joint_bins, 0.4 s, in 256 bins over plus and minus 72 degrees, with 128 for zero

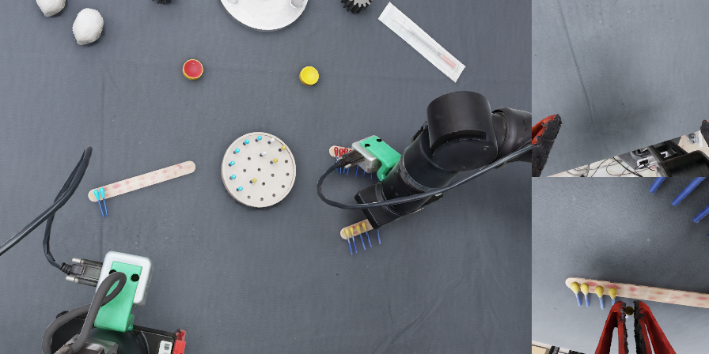R joints 15 151 -74 -6 -89 57, 305 -142 27, -37 -1 -93, 35 -93 -13, 4. L joints -14 125 -19 38 86 -91, 198 193 122, 11 -23 -97, -23 -95 20, 99. Camera 300 191 719, 9 -24 -97, -3 -97 24

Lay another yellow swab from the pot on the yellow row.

127 128 127 128 128 127 50 128 128 128 128 128 128 255
